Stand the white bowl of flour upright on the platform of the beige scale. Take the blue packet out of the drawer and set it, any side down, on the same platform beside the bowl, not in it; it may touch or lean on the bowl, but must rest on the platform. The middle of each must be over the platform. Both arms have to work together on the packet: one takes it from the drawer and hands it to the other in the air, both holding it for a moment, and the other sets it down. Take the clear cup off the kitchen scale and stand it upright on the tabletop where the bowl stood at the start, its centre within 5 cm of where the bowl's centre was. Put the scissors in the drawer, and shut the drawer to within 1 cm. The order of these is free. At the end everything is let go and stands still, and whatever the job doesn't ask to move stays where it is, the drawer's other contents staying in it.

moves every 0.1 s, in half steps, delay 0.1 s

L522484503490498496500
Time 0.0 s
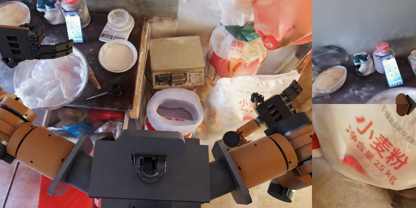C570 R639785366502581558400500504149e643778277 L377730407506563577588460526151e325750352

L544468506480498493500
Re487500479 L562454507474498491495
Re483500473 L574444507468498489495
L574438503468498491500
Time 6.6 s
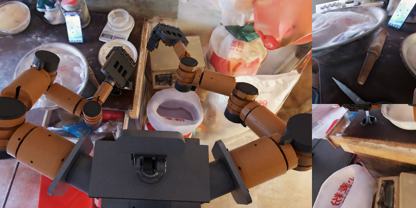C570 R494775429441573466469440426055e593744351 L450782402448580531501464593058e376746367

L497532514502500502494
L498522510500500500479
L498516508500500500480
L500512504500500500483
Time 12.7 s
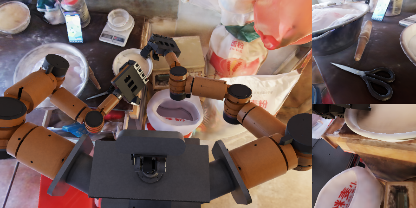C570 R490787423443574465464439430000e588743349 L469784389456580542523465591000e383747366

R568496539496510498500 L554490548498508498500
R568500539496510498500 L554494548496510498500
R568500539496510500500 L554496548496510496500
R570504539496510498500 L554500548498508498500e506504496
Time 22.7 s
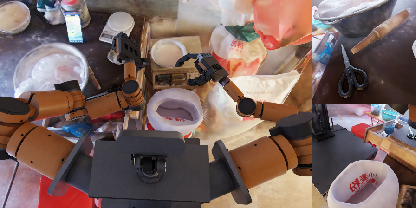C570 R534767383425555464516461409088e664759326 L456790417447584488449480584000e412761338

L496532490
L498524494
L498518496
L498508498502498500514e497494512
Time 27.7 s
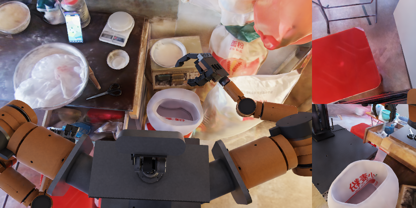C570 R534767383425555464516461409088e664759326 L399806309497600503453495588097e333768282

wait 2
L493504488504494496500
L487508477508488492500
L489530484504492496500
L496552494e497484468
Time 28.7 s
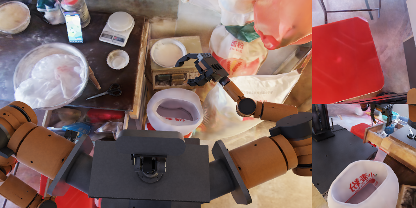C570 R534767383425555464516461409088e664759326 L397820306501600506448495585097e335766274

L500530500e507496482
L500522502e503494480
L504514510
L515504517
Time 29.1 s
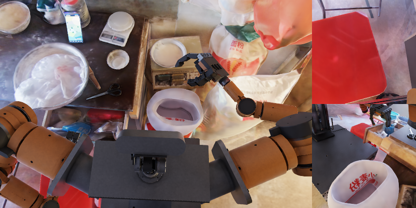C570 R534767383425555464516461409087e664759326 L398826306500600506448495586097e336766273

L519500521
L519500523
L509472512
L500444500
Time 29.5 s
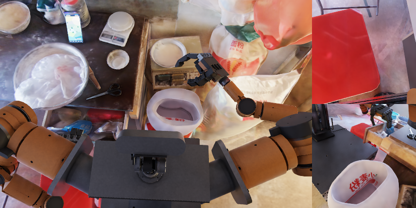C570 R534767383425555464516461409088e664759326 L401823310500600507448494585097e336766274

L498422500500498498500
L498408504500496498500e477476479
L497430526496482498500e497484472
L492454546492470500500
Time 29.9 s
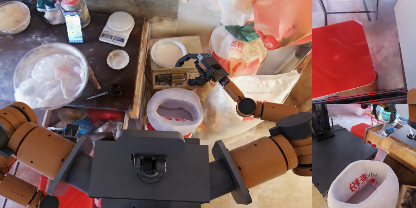C570 R534767383425555464516461409087e664759326 L400806313500600506443495582097e335764272

L494474552492468498496
L494486552492468498500
L492490552492468498500
L492492550494468496500
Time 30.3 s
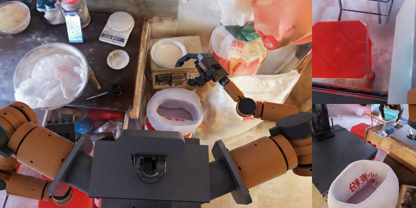C570 R534767383425555464516461409087e664759326 L398802324499600499425500566092e343767269

L494494540496474498500
L497496530496480498500
L499498516498490498500e523514513
L500500504e505508514
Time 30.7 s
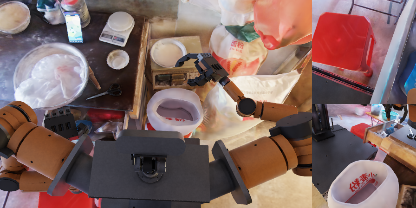C570 R534767383425555464516461409087e664759326 L397801331501600496416503554092e350770268

hold
hold
hold
L492524508496504498487
L485550517492506496487
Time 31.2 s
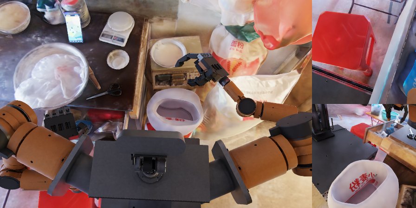C570 R534767383425555464516461409087e664759326 L397804332502600495416505555079e349771271

L481556517494506498493
L485554513496506498493
L490550506
L496548504
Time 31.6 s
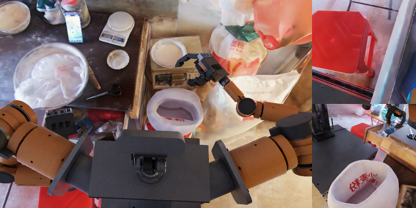C570 R534767383425555464516461409087e664759326 L394816334504600491419508558070e343771276

L498538502
L498528500
L516514493498496500500e522510505
L532502489496494498500e542514496
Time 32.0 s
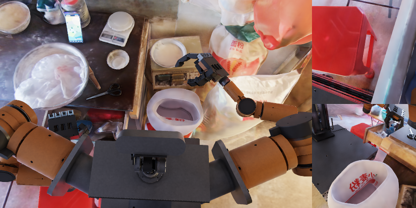C570 R534767383425555464516461409087e664759326 L395822334503599490418508556070e345772276

L544498490496494496506
L548500488494492498506
L546500488492494496500
L542498488492494494500
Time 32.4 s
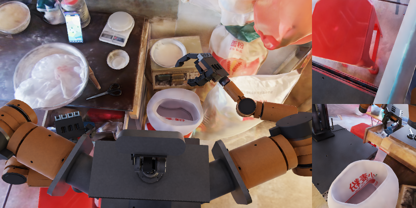C570 R534767383425555464516461409087e664759326 L404822332506599486416513552075e353774275

L522498503492516496517
L507500516492538496517
L500508510492522496505
L498518502490504498500
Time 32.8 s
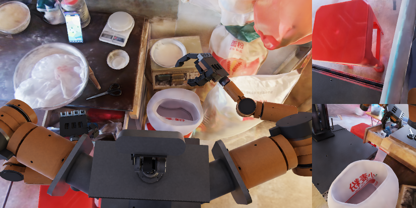C570 R534767383425555464516461409087e664759326 L407823333506597478425519563092e350774278

L500514500492500498500
L500508500496498498500
L500506498500494500493
L500502496502492500493e516506503
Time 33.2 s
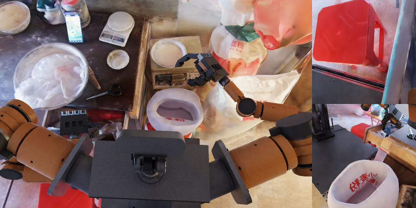C570 R534767383425555464516461409087e664759326 L407825333507596475424522561085e350774278

L498500494502488500492e522506499
L500502494502484500492
L500502492500480500492
L498502494498480500494
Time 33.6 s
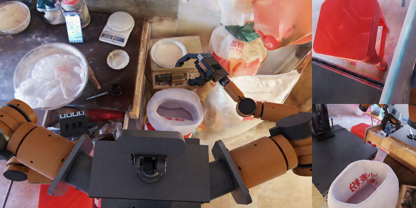C570 R534767383425555464516461409087e664759326 L407825331510597477417521551069e355775277

L496502500500490500475
L496500504500498500475
L496500506500500500460
L496500508500500500463e497506518
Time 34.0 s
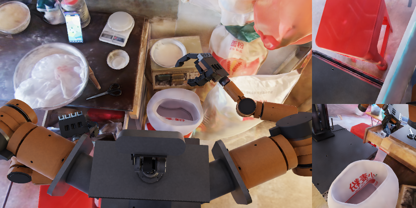C570 R534767383425555464516461409087e664759326 L406825332511597477415521547021e358776276

L496500504500500500486e499506518
hold
L500474500
L500448500
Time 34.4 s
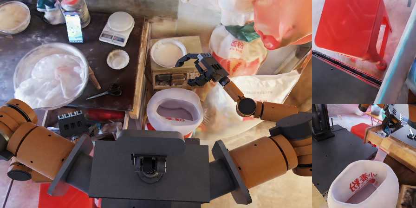C570 R534767383425555464516461409087e664759326 L405823332511597477414521547002e358776278

L502444502
L502446502
L502470500
L502494500
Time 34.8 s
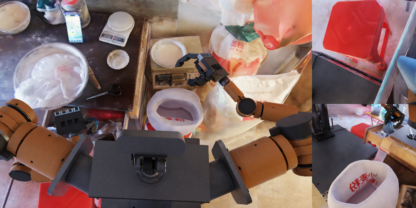C570 R534767383425555464516461409087e664759326 L406813332511597477415521547002e360776277

hold
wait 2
L504470498504498504500
L510442498510498506500
L526428501516504507500
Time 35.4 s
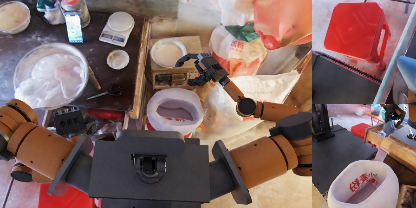C570 R534767383425555464516461409087e664759326 L406806332509598481414517547001e363776276

L536418504522508509500
L548436508524514507500
L557458512524520507500e520500497
R473508487490500500500 L563466513522524509500e514502503
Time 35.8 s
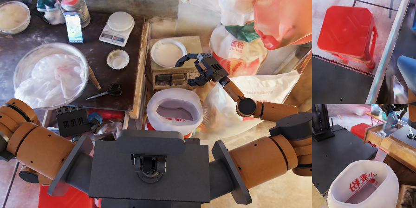C570 R534767383425555464516461409087e662761326 L417792334501600499419501558001e371777276

R447514472480500503500e452536496 L565474511520526509500
R426516457472494507500e436540499 L571476515520526507500
R416518454468490507500 L571478515518526507500
R416518454470488505500 L575478513518526507500
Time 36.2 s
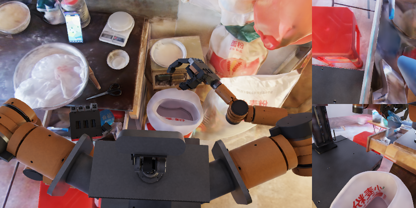C570 R520771376425544451520445419087e652766327 L432787337496599514433487573001e374778279

R416518454468486505500 L579478513520526509500
R420518455468486505500 L579480513520526509500e515502511
R424516457470486505500 L579480511518526507500e510502510
R424516457470484503500 L576482509518526509500
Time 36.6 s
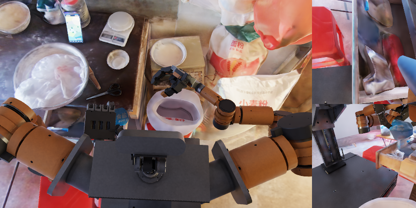C570 R503776366429527435530428438087e639768331 L449782339494595530450471582001e378779284

R424514455472484503500 L579482511520526509500
R438510463476488503500e448502510 L564484509516520507500
R453508472482490501500 L548486506512514505500
R475504485490496500500 L526494503506508502500
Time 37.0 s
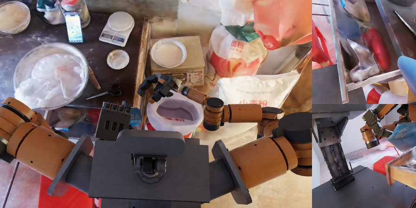C570 R489779358436513424536418456087e629768335 L464779341494590543465458584001e381780288

R494500496 L506498502e496500494
Le494500490
hold
hold
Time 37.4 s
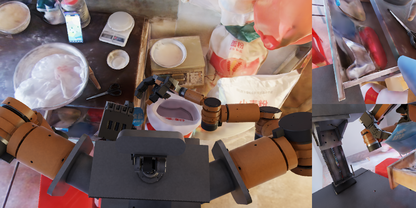C570 R488779357436512424536418456087e626768335 L464779341495590543466458584001e381780288

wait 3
R487502483498498504500
R474504463498496506500
R470506457498496504500
R470506457498498504500
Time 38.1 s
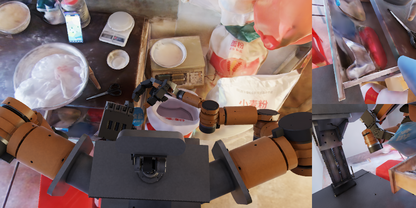C570 R484779351437510423540419458087e623770331 L464779341495590543466458584001e381780288

R472506461
R472506461
R472504465
R475504467
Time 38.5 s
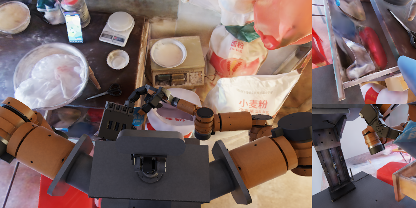C570 R478780343437509422541419458088e618773327 L464779341495590543466458584001e381780288

R485502483500498500468
R494502496500498500468
R498504502500500500460
R498504500500500500460
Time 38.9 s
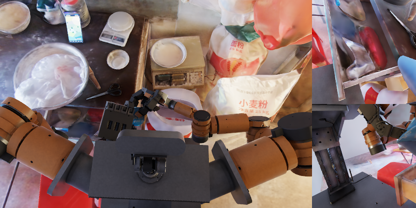C570 R476781342438509422541419458032e616773326 L465779341495590543466458584001e381780288

R498502500500500500473
R500500500500500500485e502496510
R500500500500500500491e502496510
R500500500500500500491
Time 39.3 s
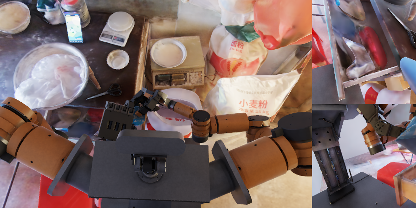C570 R476781342438509422541419458014e616773327 L465779341495590543466458584001e381780288

R500500500500500500491
hold
L500502496500500500540
L502504494500500500540
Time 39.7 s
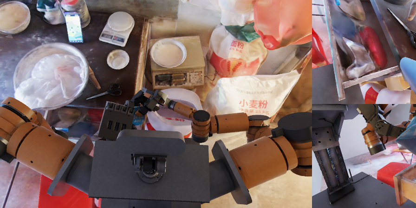C570 R476781342438509422541419458012e616773327 L465779341495590543466458584023e381779288

R500500498500500500493 L503504484500500500540
R500500498500500500494 L503504474500500500540
R500500500500500500494 L503502484500500500528
R500500500500500500494 L502500496500500500509
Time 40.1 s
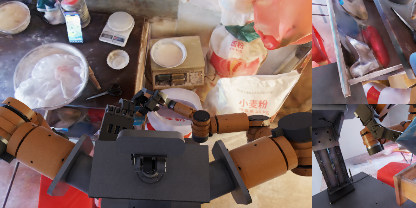C570 R476781341438509422541419458011e617773327 L465780337495590543466458584085e382779286

R526502509
R551506518
R559508525
R561508529500504498494
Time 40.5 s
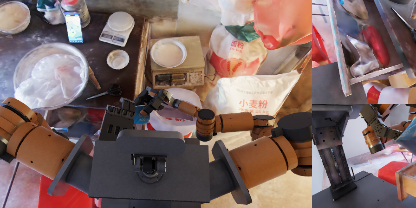C570 R484782344438508422541419458011e624772328 L465780337495590543466458584085e382779286

R570506545504512492494
R579502561507516488494 Le494498490
R573498571511522485494 Le493498488
R572500579513526483494
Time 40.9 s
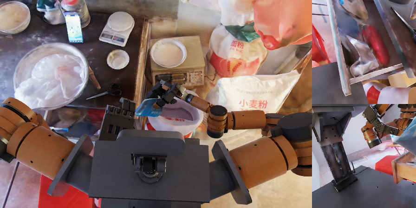C570 R500783357430519431528419449011e635771329 L465780337495590543466458584085e382779285

R563496573511526483494
R559494571511528483494
R557492570513530483494
R553492568513528483494e486510491
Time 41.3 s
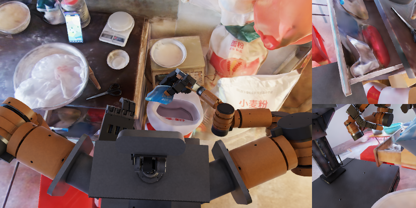C570 R514782374420535451505422438011e638770330 L465780337495590543466458584085e381779285

R549490562513526483494e479512489
R549492560513530485494
R549490558513530483494
R546492554513526483494
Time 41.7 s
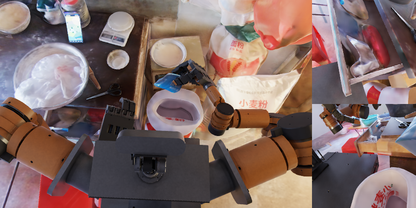C570 R526780388418550473480430432011e633771329 L465780337495590543466458584085e381779284

R546490554513526485494
R548492554513528483494e468506497
R546490554515528483494e464506498
R546492552513528483494
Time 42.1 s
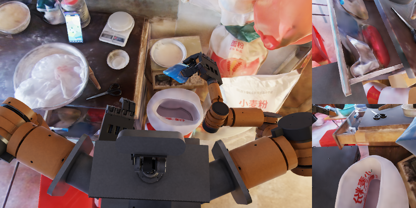C570 R537779400422562497456442431011e627771331 L465780337495590543466458584085e381779284

R550492554513528481494
R552492556515528481494 Le494498490
R557494560515528481494 Le494498490
R559498561511526481494
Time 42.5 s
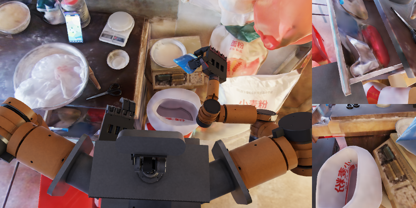C570 R549777412433572521435457438011e621769334 L465780337495590543466458584085e381778283

R565504571509528482494
R569508577509528482494
R561522577505522482494
R554536580499518482494
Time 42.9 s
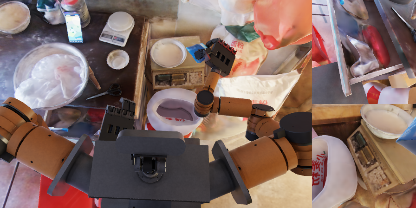C570 R563780429450578536418471450011e618766338 L465780337495590543466458584085e380779284

R527552571490508490494 L483508521502500492500
R503562558484498497494 L464514542503500484500
R494562544486496499494 L449518560501498480505
R487558533490498500494 L441522573499496478505
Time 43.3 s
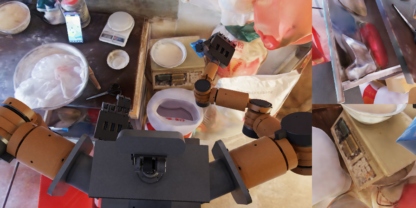C570 R566793442454584530416470454011e614763341 L458782345505590543461462584089e374780290

R483550519 L445522580495492480505
R480544507 L452522584489488482500e467502521
R486530503 L465516578484482491500e500500500
R492518500 L475514571478476497500
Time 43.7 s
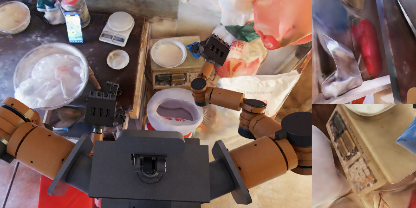C570 R562802445454584528416469455011e608762341 L448787363512592537449474582094e369781296

R492514500 L489508561478474499506
R492514502 L496504550480474501506
R496508502500500500524 L500502542482474503500
R500500500500500500524 L500502536484474505500
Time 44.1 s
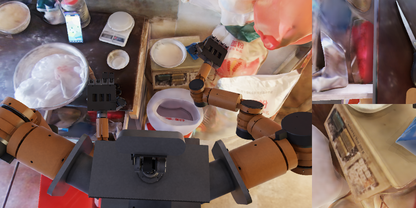C570 R561805445454584528416469455014e605762340 L446789374504597523434485573099e382780295

R500500500500500500536 L499502532486472505505
R500500500500500500521 L497502528486470507505e585480528
R500500500500500500522 L499502522490476506500e564484543
R500500500500500500515 L503496520494484504500
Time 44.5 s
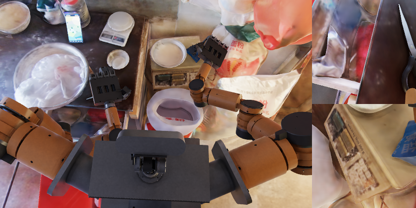C570 R561805445454584528417469455064e605762340 L445790380495599514420488559103e397778298

L500498510496492502500
L504496504
hold
hold
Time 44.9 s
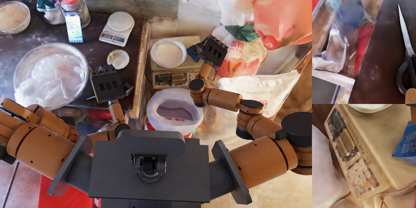C570 R561805445454584528417469455068e606762340 L446790382494599512418488557103e401776303

hold
R506480490 L502508490496500498500
R509458478 L505518480490500496500
R501456466498500500507 L507520478488500497500e503498522
R492458456498502500506 L507518478490500496500
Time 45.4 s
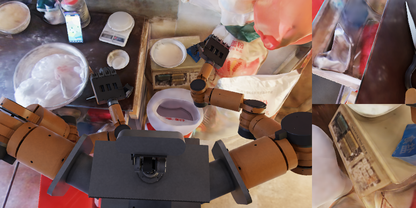C570 R562798440454585527416469455073e609763340 L446793378496600505418494557103e402776304

R475458441 L507516480492500496500
R459460428498500502500 L507520478490500496500e505496520
R455456428 L505514488494500498496e501498524
R457450430502498502500 L502506500
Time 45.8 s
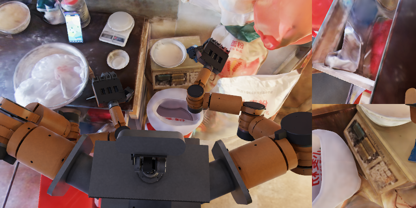C570 R555788426454585527416468456074e607764338 L448797374498600499418499557099e402776307

R457448434 L500506506500500500492
R459446434502498502500e470490501 L498508508500500500492
R466456447e476488503 L498506508500500502494e497498528
R474466461 L500502506500500502494e499496532
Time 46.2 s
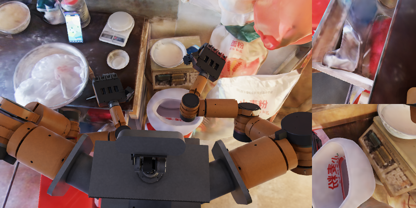C570 R547777412453584528417468455074e601763337 L447798375498600498418499557083e402775309

R485482481 L502498508502500500493
R494494496 L498500506500500500495
R500500500 L498500502500500500494
L500502500500500500494
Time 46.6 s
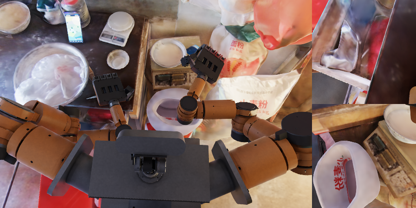C570 R545775410453584528417468455074e599762337 L447798376498600499418499557070e402775313

L500502500500500500494e499496524
L500500500500500500495e499496528
L496482506506502502500
L490472508510500502500
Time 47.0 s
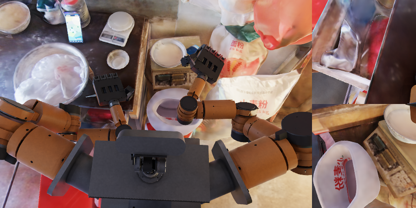C570 R545775410453584528417468455074e599762337 L447797376497600501418497557062e401775316

L490470510510500504500
L492472510510500504500
L496484504506500502500
hold
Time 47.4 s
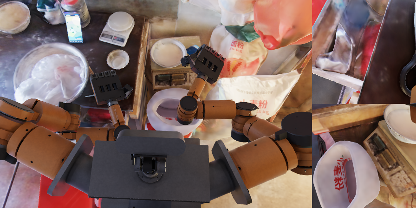C570 R545775410453584528417468455074e599762337 L445791378495600507418492557062e401774317

hold
hold
L501508486498496498526
L503514474498494498526
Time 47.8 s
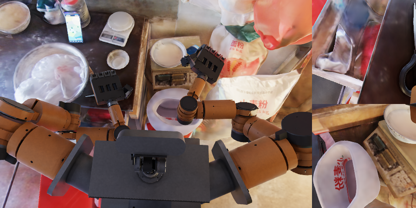C570 R545775410453584528417468455074e599762337 L446792377496600507417492556079e401774317

L505516472496496500521
L505518474494496498513
L505518480492498496500
L505520484488500497500
